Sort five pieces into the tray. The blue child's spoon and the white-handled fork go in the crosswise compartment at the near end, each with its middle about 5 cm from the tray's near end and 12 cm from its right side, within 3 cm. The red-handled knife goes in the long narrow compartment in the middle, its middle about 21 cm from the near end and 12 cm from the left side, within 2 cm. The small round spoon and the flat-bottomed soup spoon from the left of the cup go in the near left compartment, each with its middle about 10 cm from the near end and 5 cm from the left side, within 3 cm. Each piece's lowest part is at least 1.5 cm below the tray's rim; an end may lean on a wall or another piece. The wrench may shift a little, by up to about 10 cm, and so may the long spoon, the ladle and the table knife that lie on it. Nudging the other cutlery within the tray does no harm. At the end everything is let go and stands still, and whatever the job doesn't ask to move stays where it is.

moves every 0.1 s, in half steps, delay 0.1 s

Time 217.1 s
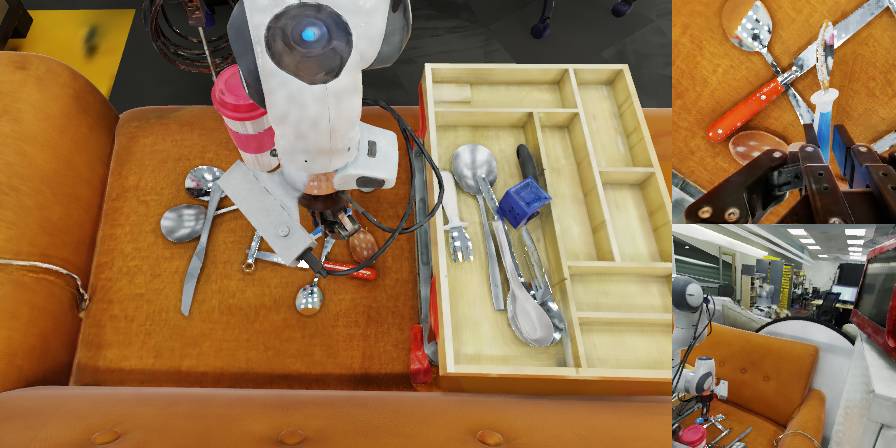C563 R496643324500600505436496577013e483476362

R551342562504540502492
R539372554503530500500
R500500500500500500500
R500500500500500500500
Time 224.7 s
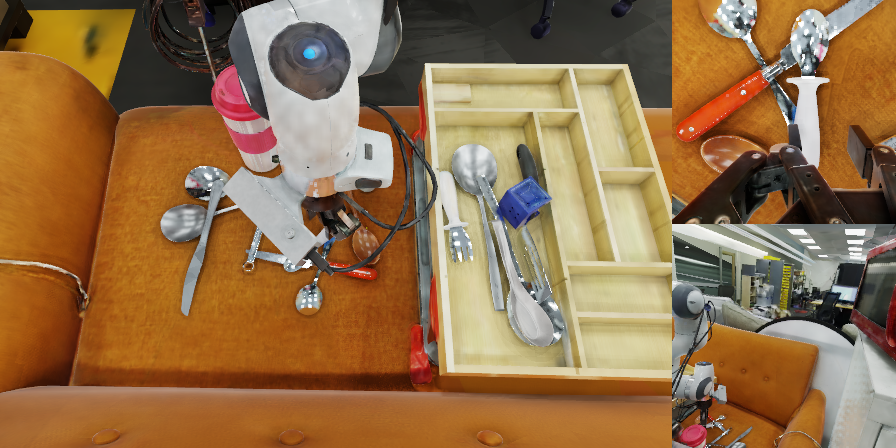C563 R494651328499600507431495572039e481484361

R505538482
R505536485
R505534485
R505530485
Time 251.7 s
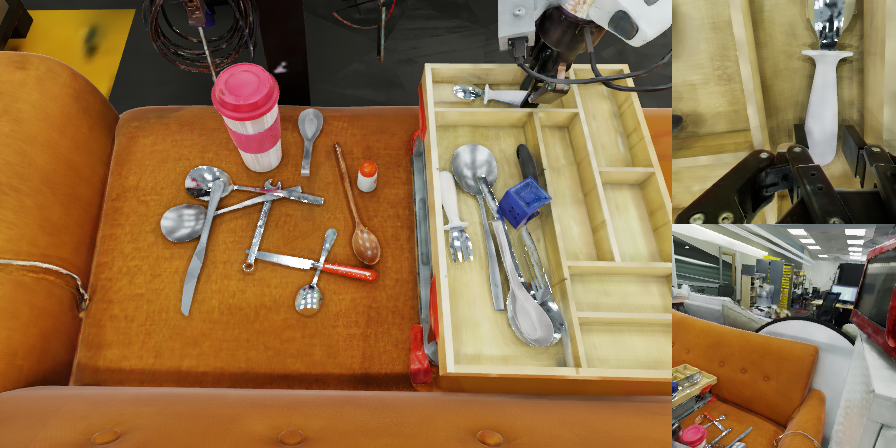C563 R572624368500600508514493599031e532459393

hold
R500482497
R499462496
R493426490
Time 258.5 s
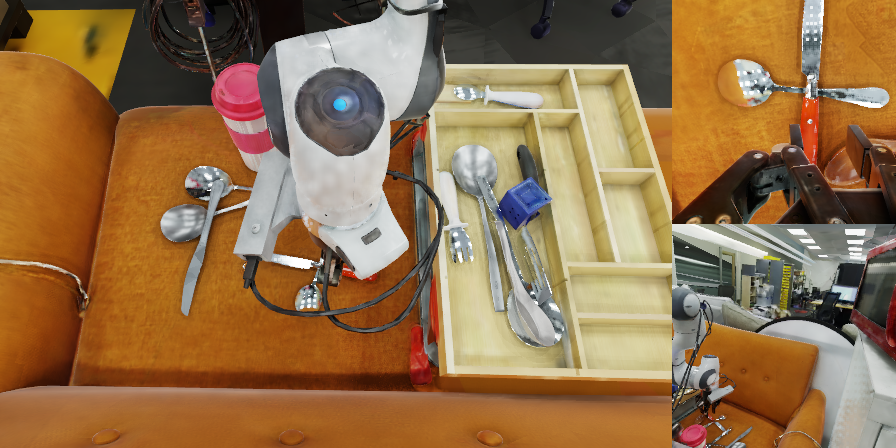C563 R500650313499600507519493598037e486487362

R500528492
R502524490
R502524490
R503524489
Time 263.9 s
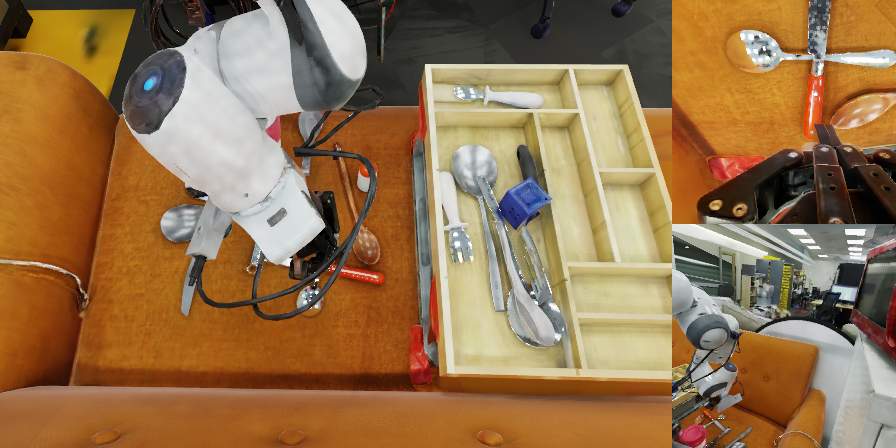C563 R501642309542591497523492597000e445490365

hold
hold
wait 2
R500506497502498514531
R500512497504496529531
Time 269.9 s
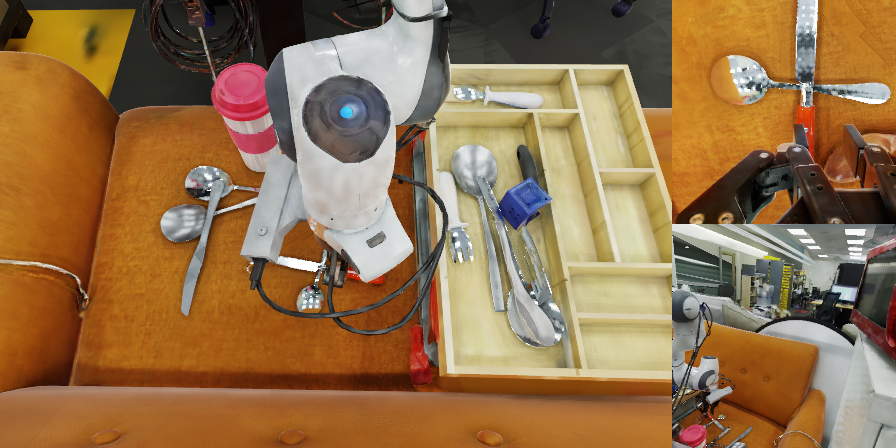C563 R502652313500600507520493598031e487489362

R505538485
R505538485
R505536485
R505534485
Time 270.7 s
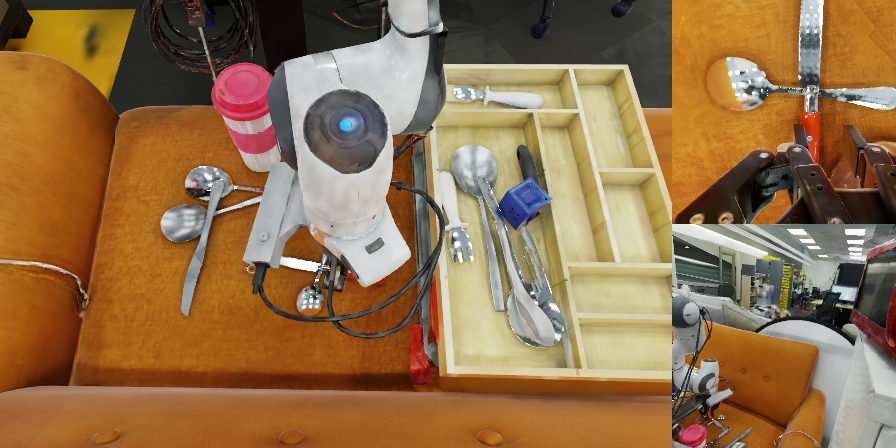C563 R502655313500600507520493598031e487493363

R505534487
R503534489
R505536490
R505538490
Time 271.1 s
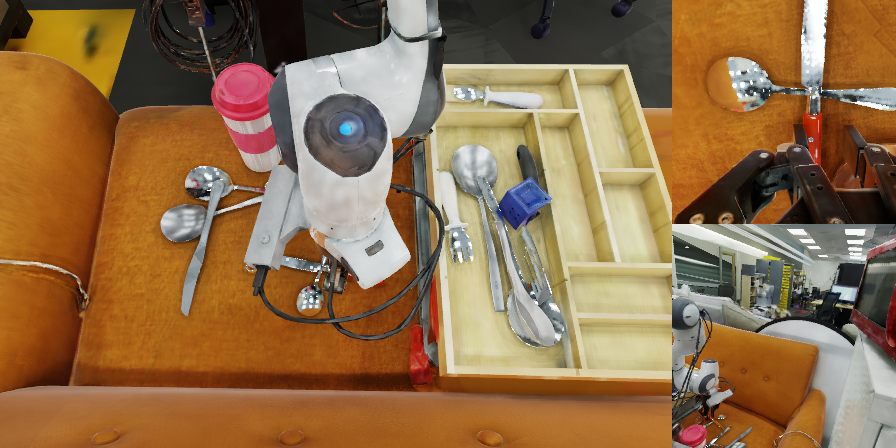C563 R502656312500600507520493598031e487494363

R503540492
R505538490
R503536489
R505532487
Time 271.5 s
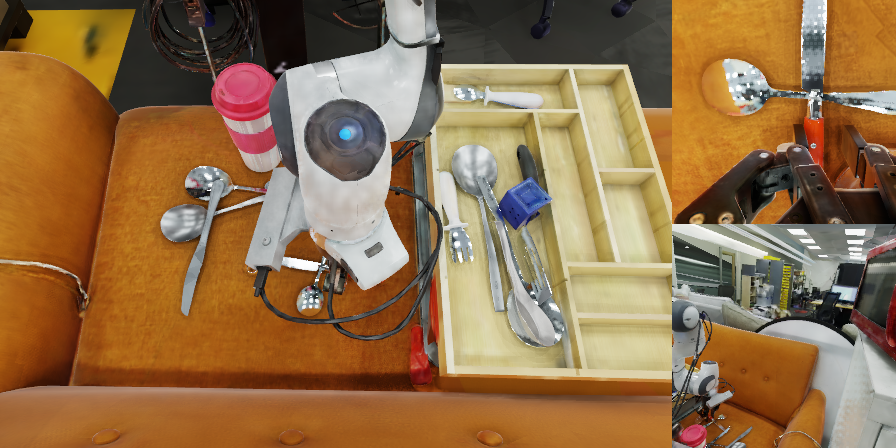C563 R502658313500600507520493598031e487496363

R505530487
R500500500500500500500
hold
hold
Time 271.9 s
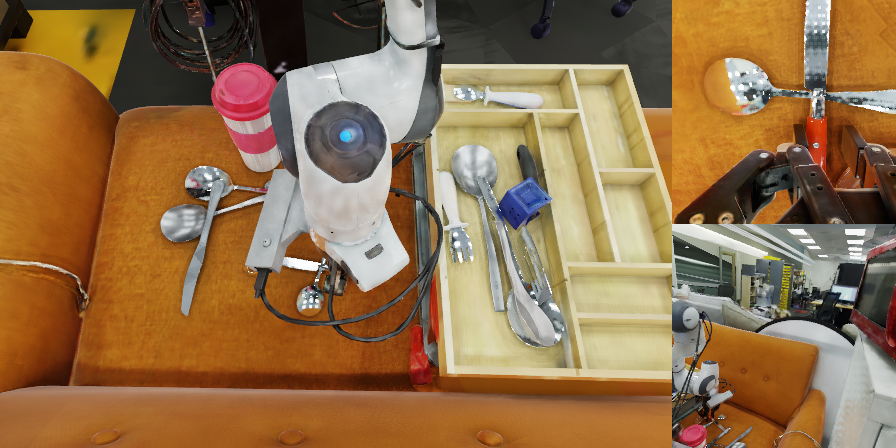C563 R502658312500600507520493598031e487496363

hold
R500500500
R500498500
R500498500500500500469
R500498500500500500469
R500500500500500500472
R499500501500500500482
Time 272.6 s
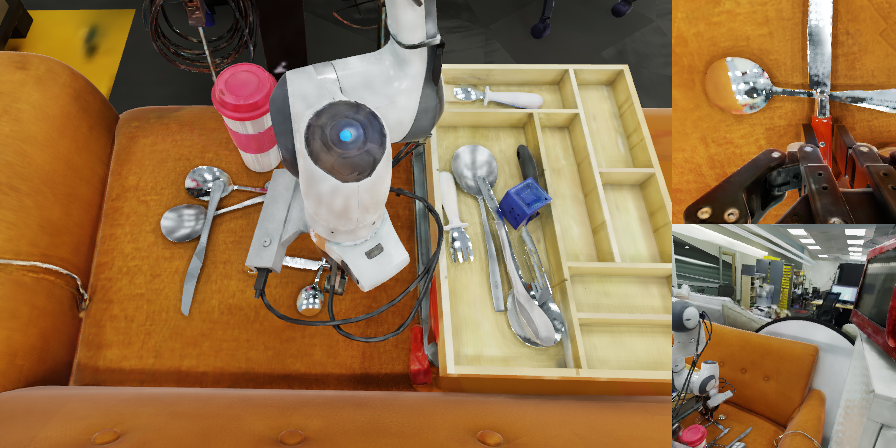C563 R502658312500600507520493598017e487496363

R499500501500500500484
R500500500500500500484
R500500500500500500484
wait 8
R500490500499500496490
R500480500499500490490
R499468499498502483490
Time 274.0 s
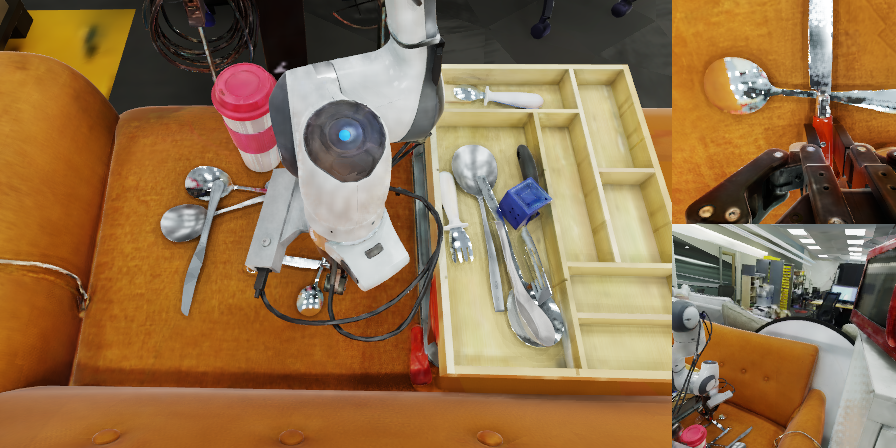C563 R502658313501600507520493598016e485495363

R496460496495502477490
R492454494493502474490
R490450495493502471490
R490450498491502470490
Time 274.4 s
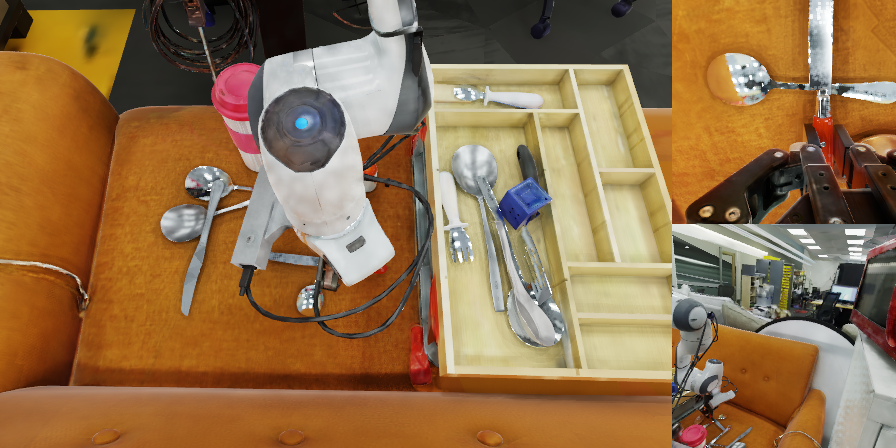C563 R502653312512599507520491597016e476491361

R493452498491500470490
R494454500490500471490
R494458500490500471490
R499462499491500473490
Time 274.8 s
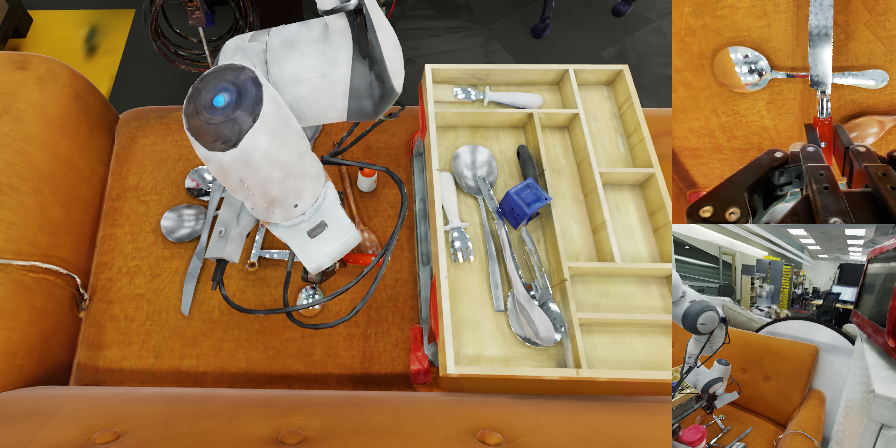C563 R501646312528596504520490597016e460488361

R503466497491500476490
R513474494492500480490
R524480494494500484490
R516472494495506491490
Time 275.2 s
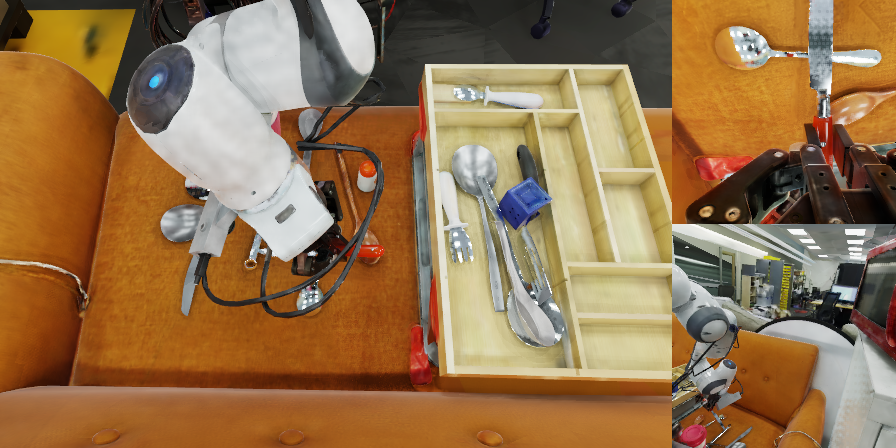C563 R502640312541591501519490598016e447486364

R503460497499512499490
R485430498501526504490
R469398499504540510490
R463370498506548513490
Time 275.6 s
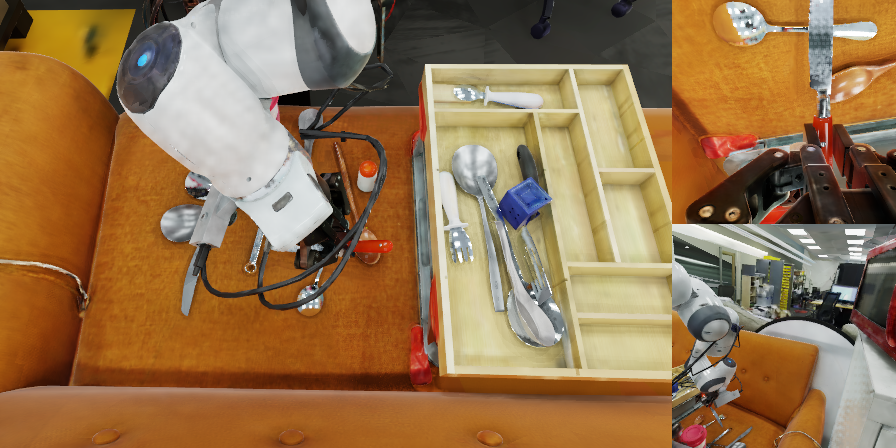C563 R503634311544590498525490596016e444482365

R462354502508552515490
R484352509509554516490
R509356513509554516490
R543390515509550516490
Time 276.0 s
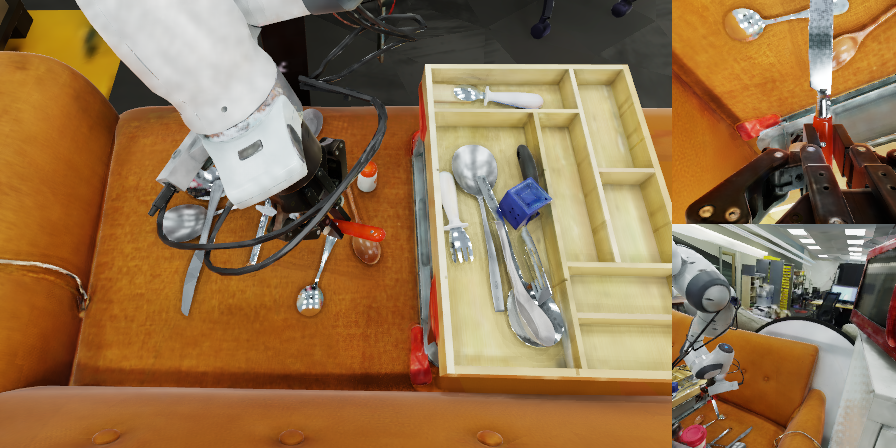C563 R501615310539592492548487587016e447464366

R567424512506546516490
R573452506505542514490
R574478501502542514490
R573490493502542514490
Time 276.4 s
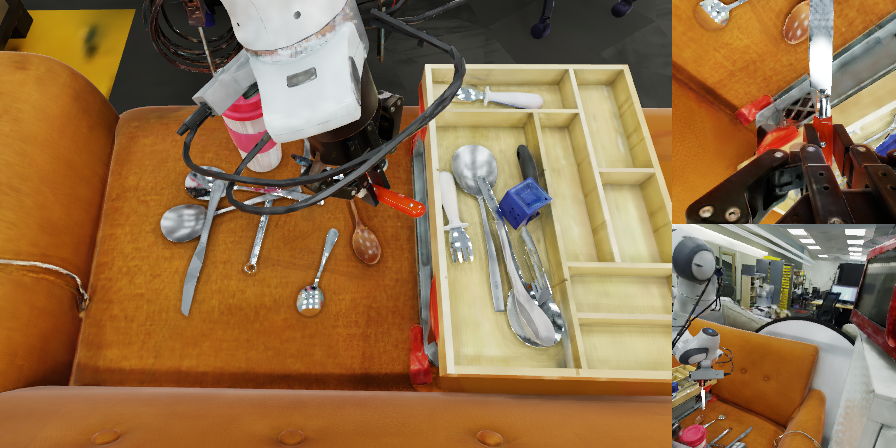C563 R512603314533594490565485575016e461449368

R570498488501540513490
R574498484501540513490
R580496475499542511490
R584496470498540510490
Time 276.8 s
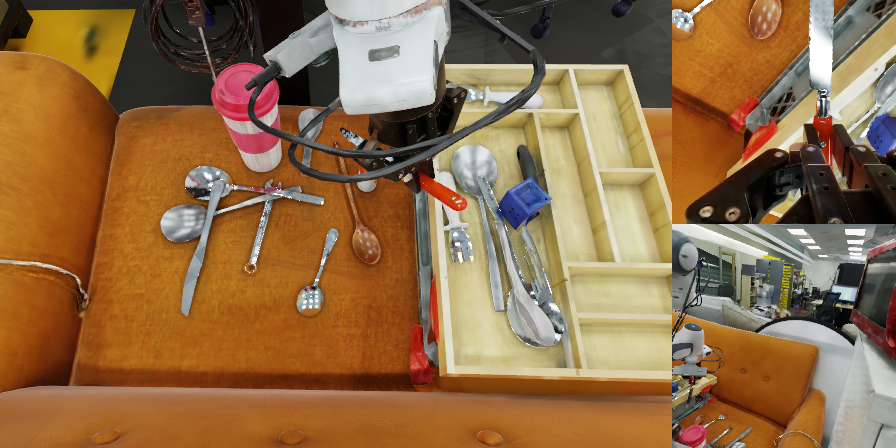C563 R524603318526596489578486561016e480447369

R589496467498540510490
R592496470500540508490
R591498472501540507490
R596498472501540507490
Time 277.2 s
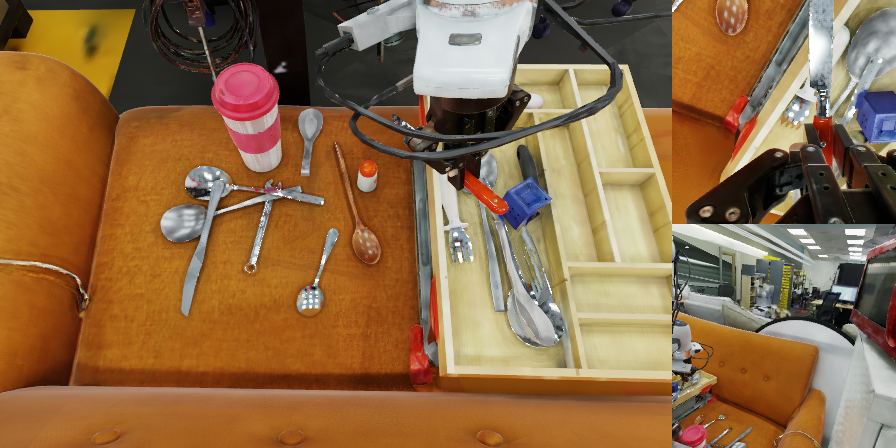C563 R537602318519597486588490546016e500446374

R599498472501540507490
R599498472501538507490
R603502474501538507490
R603508474500538508490
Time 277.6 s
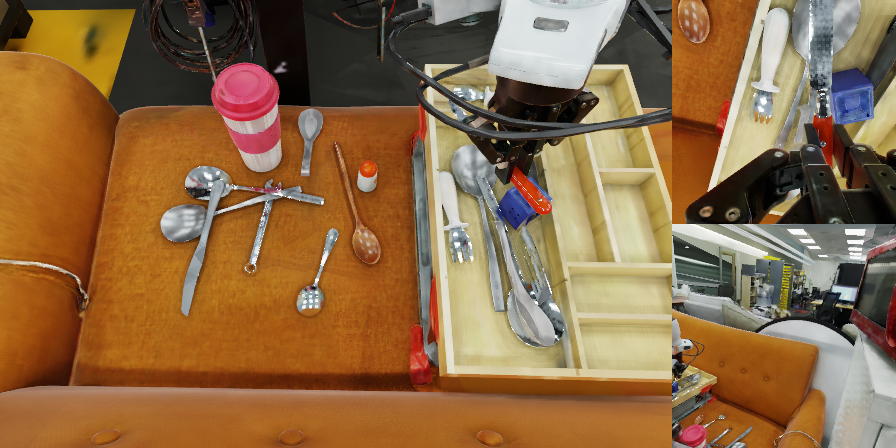C563 R550601319513598486595492529016e517447385

R600514474500538508490
R596522472500536508490
R589526470498532507490
R578528467497526508490
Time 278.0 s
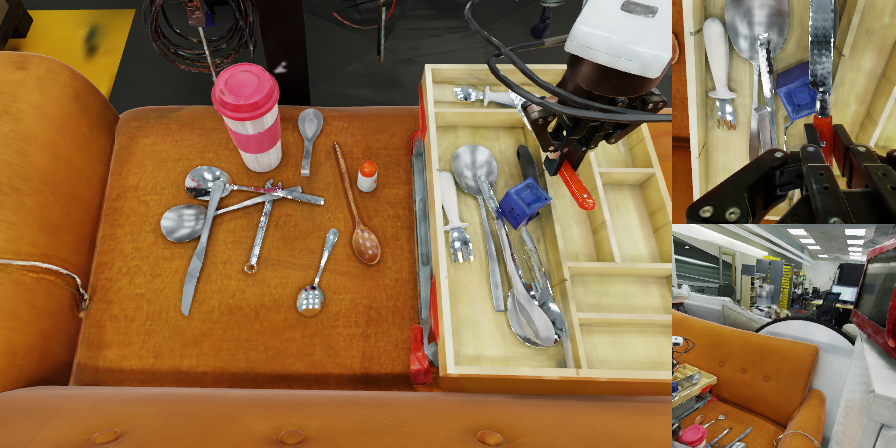C563 R564600321507599488599495511016e530450395

R567526466495522507490
R557524467495518507490e532560514
R545528470496514504490e524558505
R535528471496510504490
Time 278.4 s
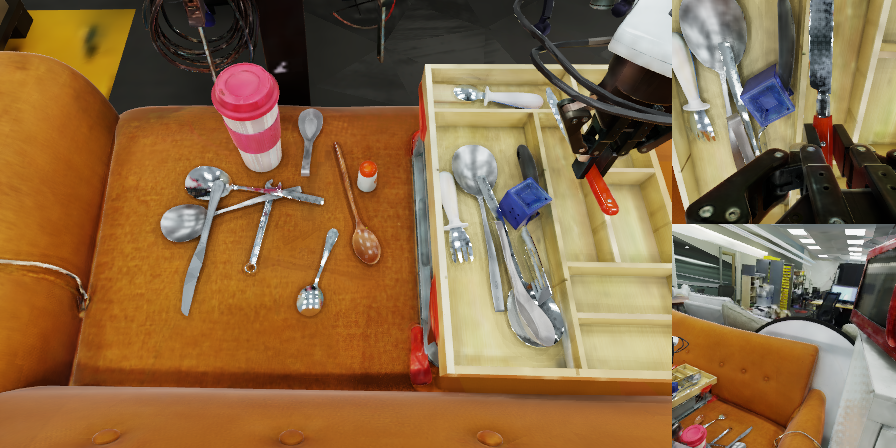C563 R572602321503599489600496500016e536456400

R527530470494508505490
R525530471495506507490
R528528474495506507490
R529528476494504505490
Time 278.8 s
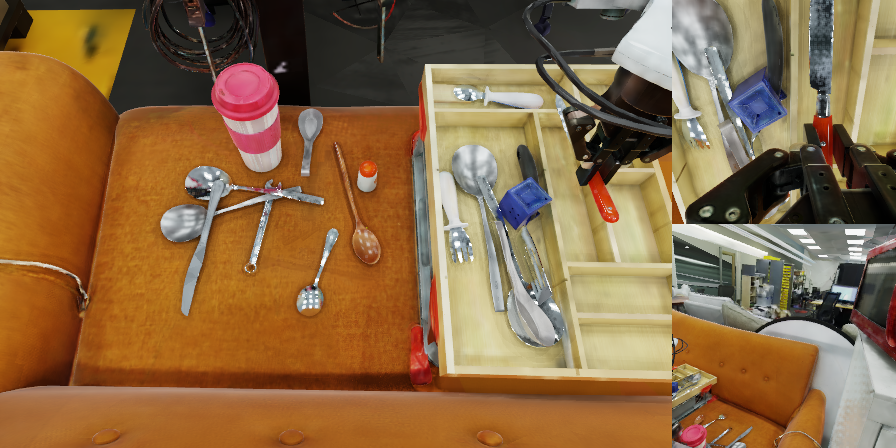C563 R573605320502599490600497495016e537459400

R528524477494504505490
R524520478494502505490
R519516477494500505490
R519512477494500505490
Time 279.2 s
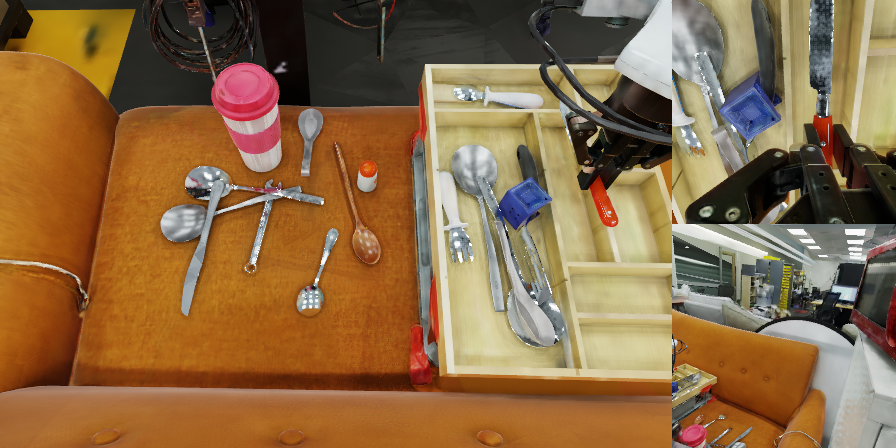C563 R575607320502599490600498493016e538462400

R517510477496500504490
R517508480494498503490
R515506487
R510502491
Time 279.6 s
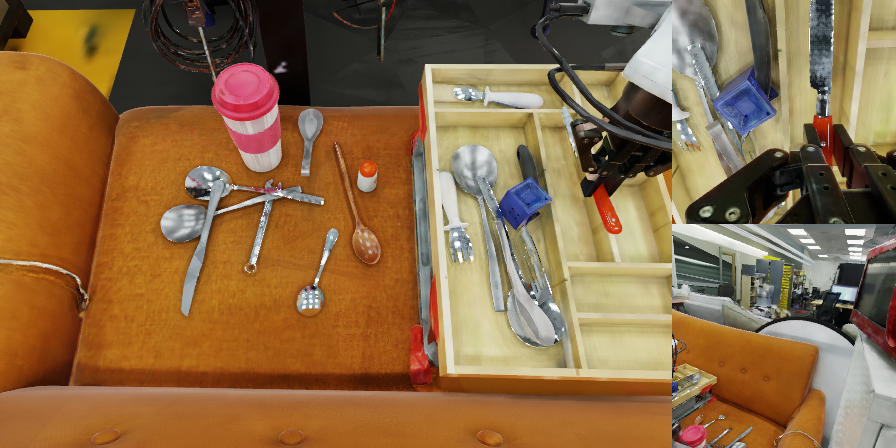C563 R576608318500599488600499493016e539464400

R506500495
R503496497
R500496500
R499496501
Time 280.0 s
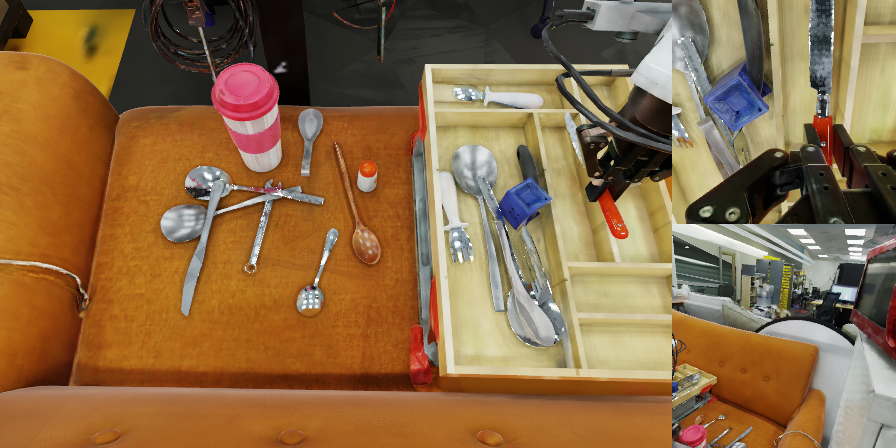C563 R577609317500599487600499494016e539466400

R497496503
R497496503
R497496503
R497496503
R497496503
R497496503
R497496503
R497496503
R497498503
R497496503
R497496503
R500496503
hold
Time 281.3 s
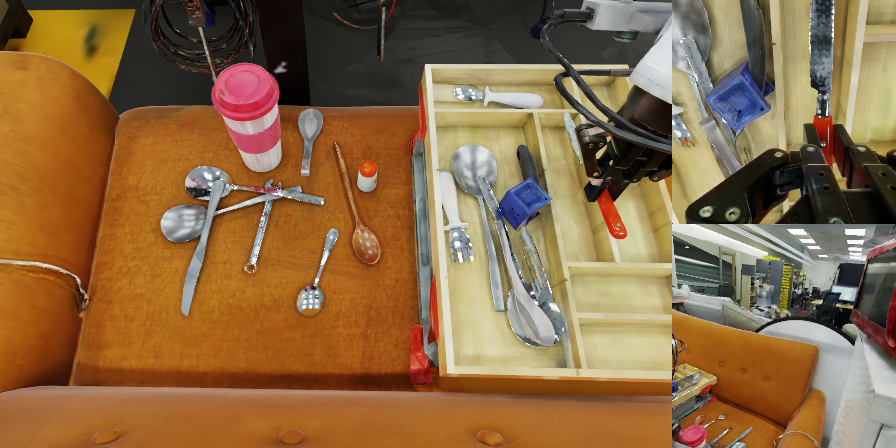C563 R577609317500599487600499493016e539466400

hold
hold
hold
R503502503
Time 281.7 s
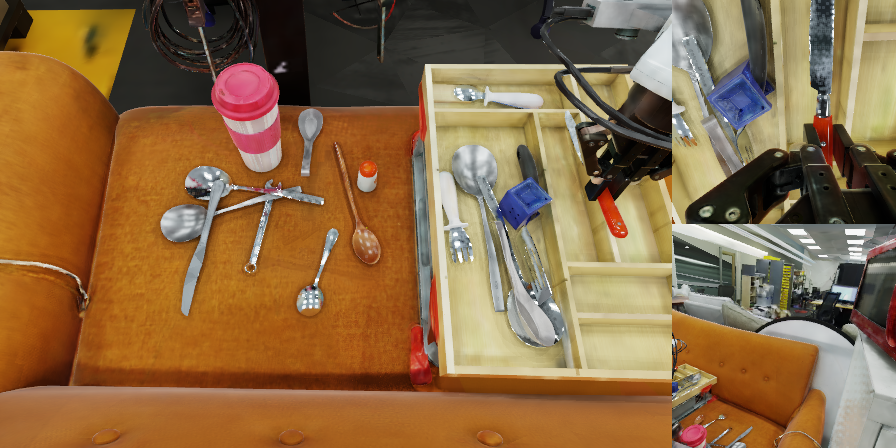C563 R577608317500599487600499493016e539465400

R501522501501500499490
R500540500
R500558500
R499574499
R502580496
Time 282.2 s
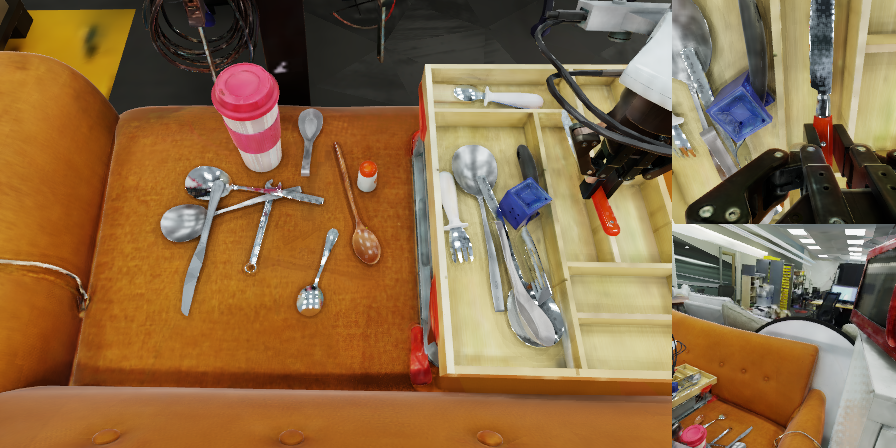C563 R576611319500599488600499493016e539467400

R507580493
R513568491506502497490
R517554489514502498490
R517544489521502497490
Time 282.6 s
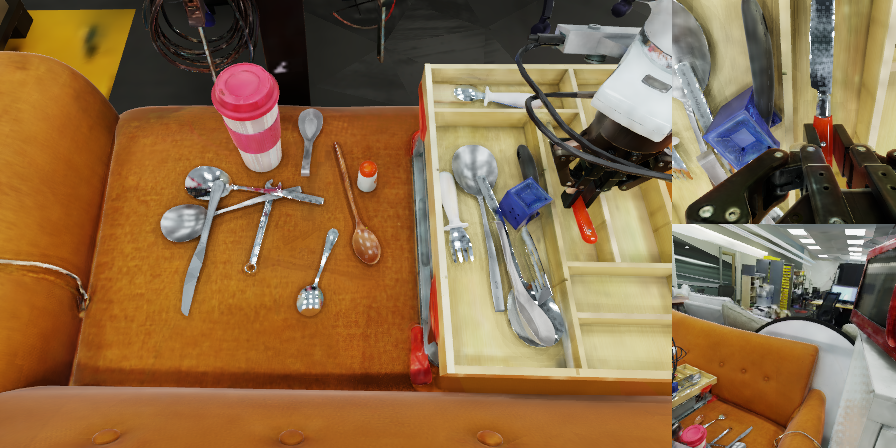C563 R575619320500599489600499493016e539472398

R516540491527500497490
R515534489521500497490
R513530491514500498490
R513528494507498499514
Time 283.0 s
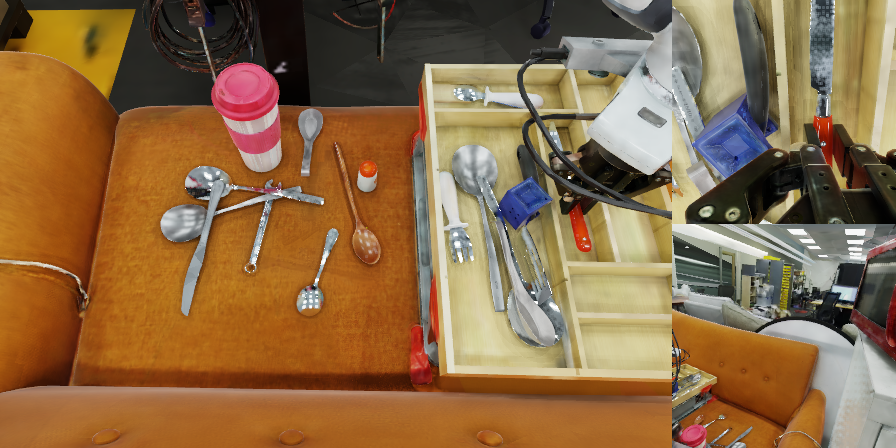C563 R576621319501600499600498491016e536475394

R511528498504498502507
R510526499504498502507
R507524499
R506520495
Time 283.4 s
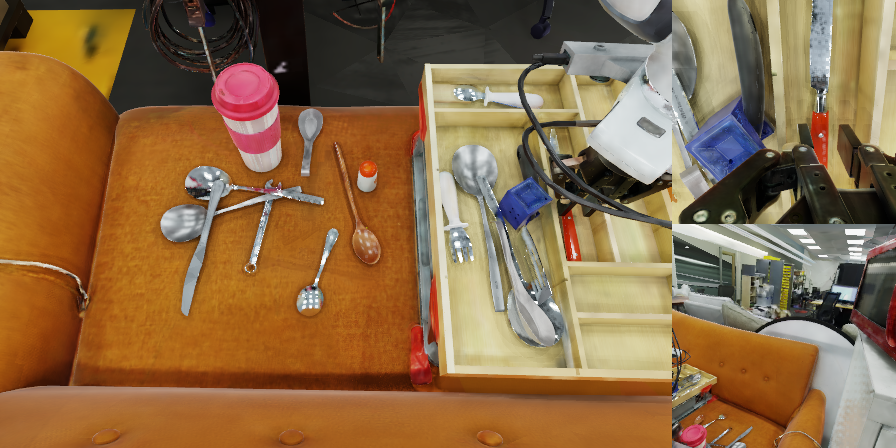C563 R576623320502600501600498492023e536477393

R506512489
R508502488
R506496489
R503492494
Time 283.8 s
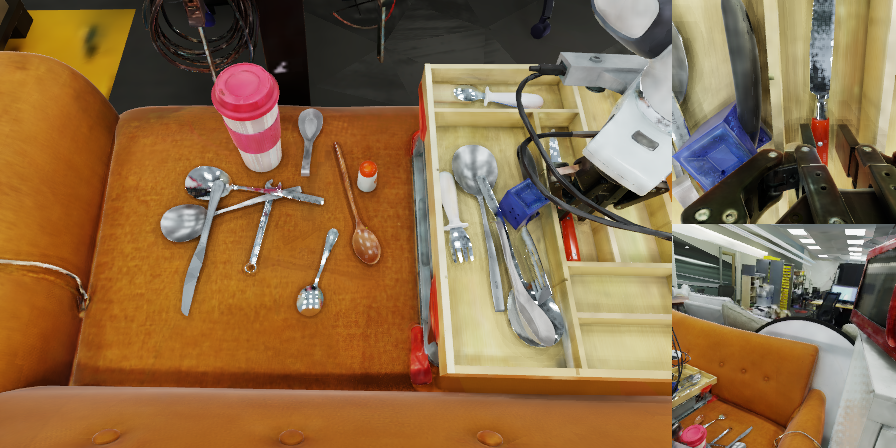C563 R577626319501600502600499493022e535480392

R500494497
R499496501
R496498504
R497476503
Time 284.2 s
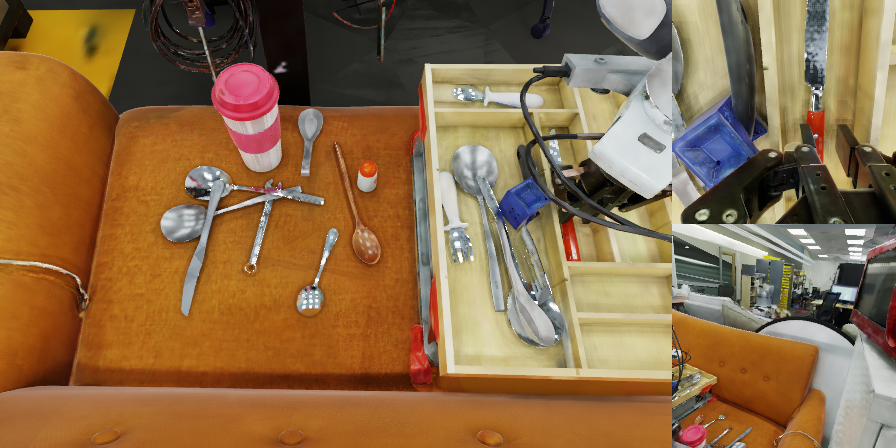C563 R578625318502600501600498492022e535480392

R496456501
R486414499
R473378500
R443390506501502501506
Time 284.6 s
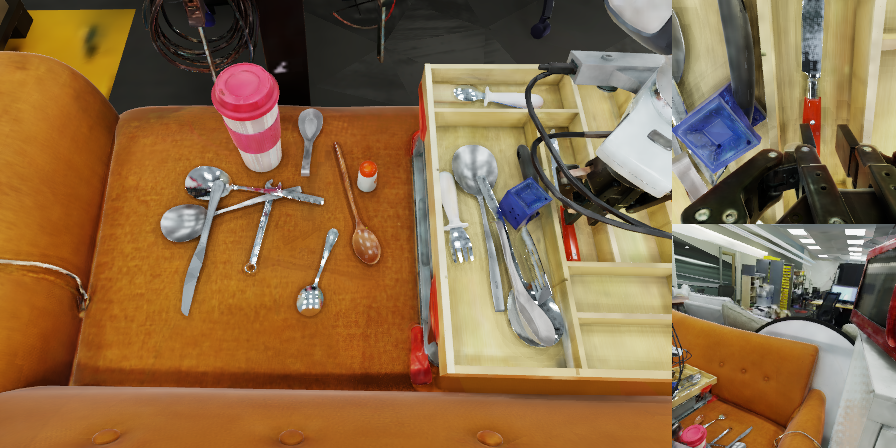C563 R578621316502600500600498492022e535478392

R416414514504504502506
R393444522507504502500e468400489
R407468525e471426489
R408480521
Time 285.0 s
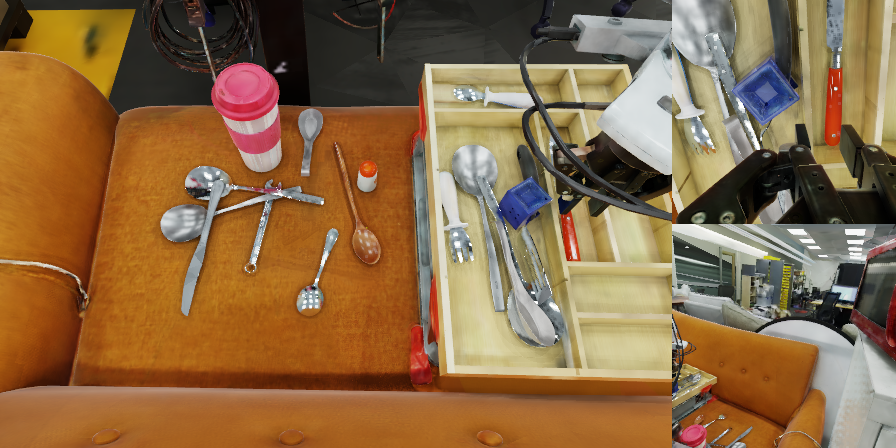C563 R568610313500600501599500488028e533467392

R413484517500500497500
R410484517500500497500
R430484518
R428482516500500494500
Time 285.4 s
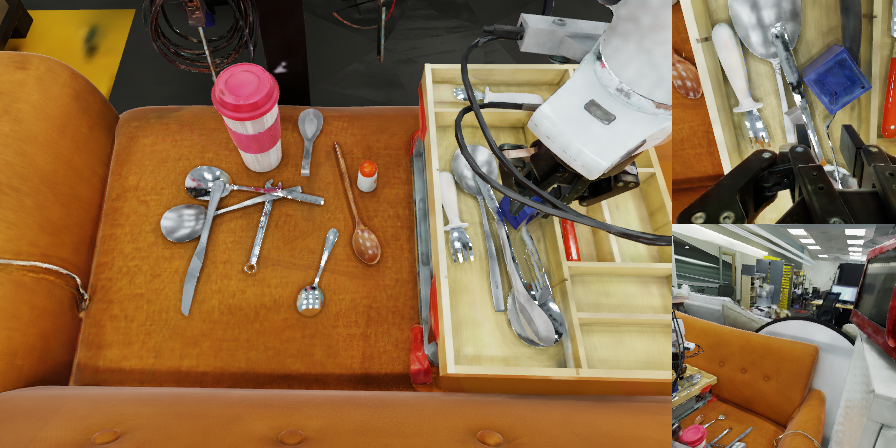C563 R554610312498600502599502486028e530462389

R426482514500502492500
R416484512500502492500
R431484514500502492500
R430490512499502493500
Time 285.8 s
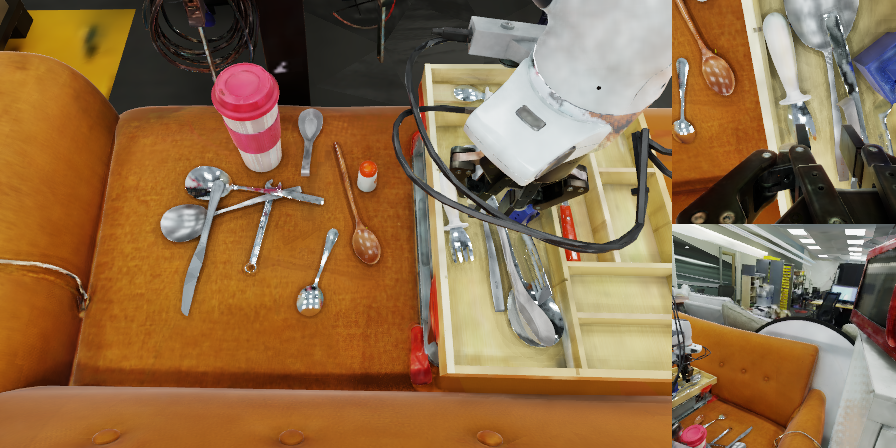C563 R541610311498600503599503484028e526460386

R431496514499504493500
R424502512499504493500
R439500513499502493500e459474475
R437510511499502493500
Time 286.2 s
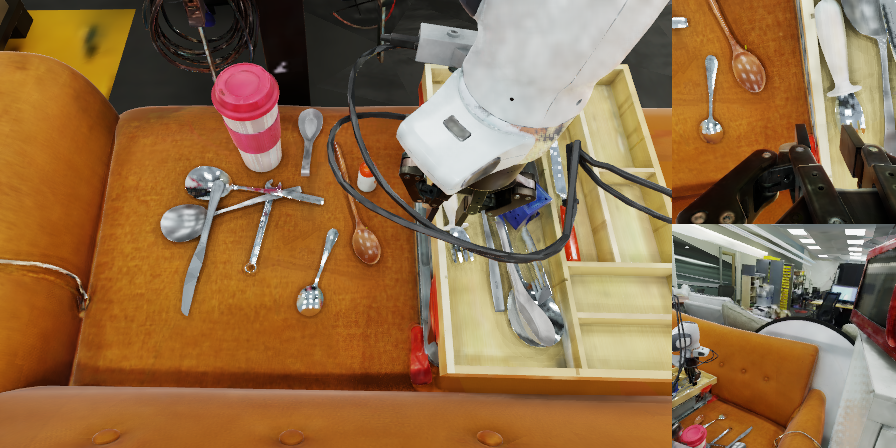C563 R529612311498600505598503481028e521459382

R436518510497502494500
R429528508497502494500
R443524506
R445538504496502496500
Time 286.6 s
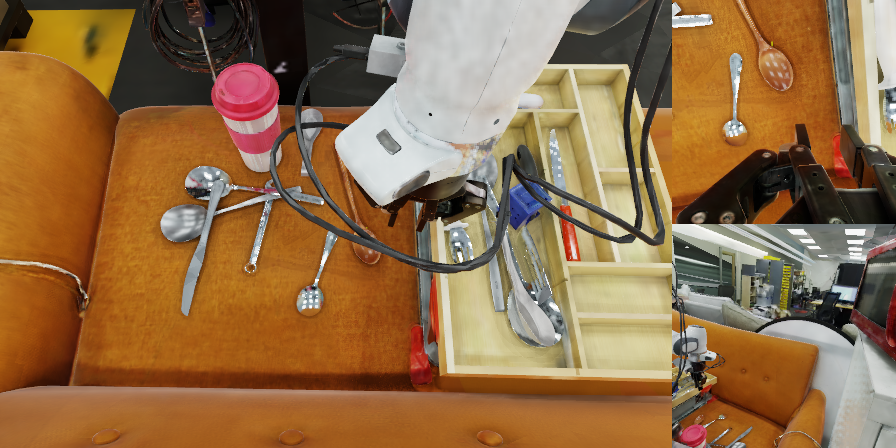C563 R519615311499600506598502479028e516460377

R446550503
R445562502496502496500
R456556499
R459564494494502497500
